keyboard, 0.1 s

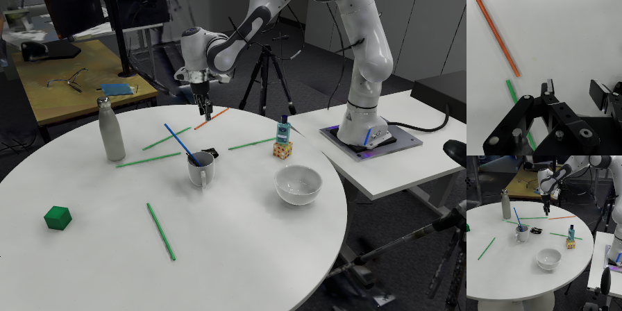R -113 662 1224, 8 99 8, 48 3 -88, 52. Camera 772, 0 57 82, 100 0 0

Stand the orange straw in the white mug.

> a2 f4 w13 i1 q2 l1
